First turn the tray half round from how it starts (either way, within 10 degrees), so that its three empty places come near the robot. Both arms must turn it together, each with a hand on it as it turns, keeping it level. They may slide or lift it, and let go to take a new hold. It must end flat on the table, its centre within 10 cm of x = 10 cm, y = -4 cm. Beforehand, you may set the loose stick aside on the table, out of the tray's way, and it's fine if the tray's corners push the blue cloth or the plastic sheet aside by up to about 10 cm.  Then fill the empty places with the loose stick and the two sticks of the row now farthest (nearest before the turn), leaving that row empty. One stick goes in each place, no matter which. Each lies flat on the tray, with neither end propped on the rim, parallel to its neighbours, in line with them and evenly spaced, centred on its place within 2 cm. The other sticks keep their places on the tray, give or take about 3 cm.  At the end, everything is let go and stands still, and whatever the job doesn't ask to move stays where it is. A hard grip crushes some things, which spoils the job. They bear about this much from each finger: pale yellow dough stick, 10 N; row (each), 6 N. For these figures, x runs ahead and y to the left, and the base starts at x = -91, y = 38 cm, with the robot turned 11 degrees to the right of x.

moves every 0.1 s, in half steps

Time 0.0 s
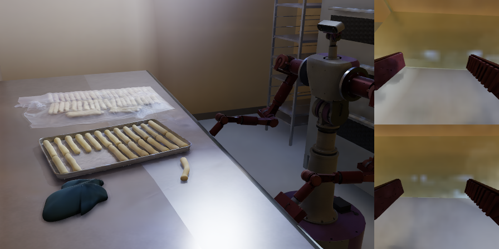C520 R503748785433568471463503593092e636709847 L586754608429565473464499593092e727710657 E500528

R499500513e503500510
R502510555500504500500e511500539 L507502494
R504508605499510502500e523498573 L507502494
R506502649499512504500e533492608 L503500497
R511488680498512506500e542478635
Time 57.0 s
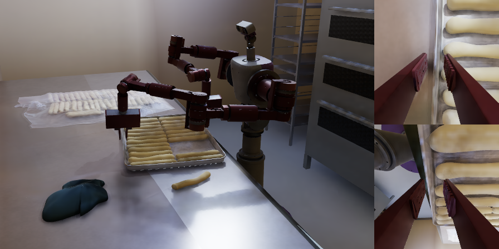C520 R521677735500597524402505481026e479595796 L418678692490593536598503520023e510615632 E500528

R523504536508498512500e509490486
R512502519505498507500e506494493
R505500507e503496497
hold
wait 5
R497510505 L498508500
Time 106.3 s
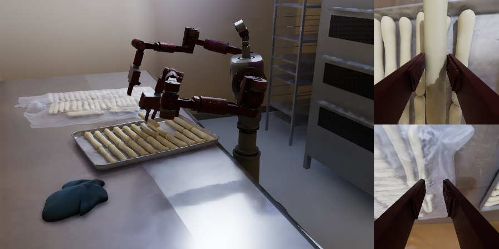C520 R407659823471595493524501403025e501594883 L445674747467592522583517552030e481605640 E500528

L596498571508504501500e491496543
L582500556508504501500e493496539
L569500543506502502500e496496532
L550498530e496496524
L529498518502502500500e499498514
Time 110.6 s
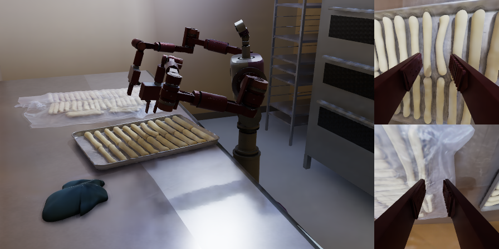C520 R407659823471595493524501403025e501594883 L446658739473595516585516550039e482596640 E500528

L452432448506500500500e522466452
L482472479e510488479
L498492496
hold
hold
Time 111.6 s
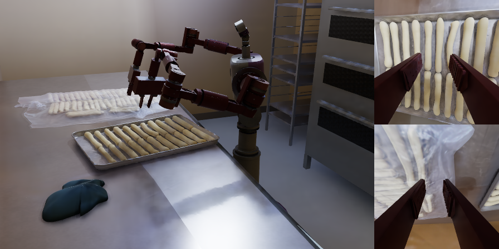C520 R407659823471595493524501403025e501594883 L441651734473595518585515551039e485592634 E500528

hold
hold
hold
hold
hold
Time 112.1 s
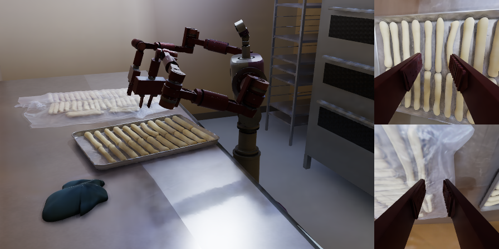C520 R407659823471595493524501403025e501594883 L441651734473595518585515551039e485592634 E500528

done
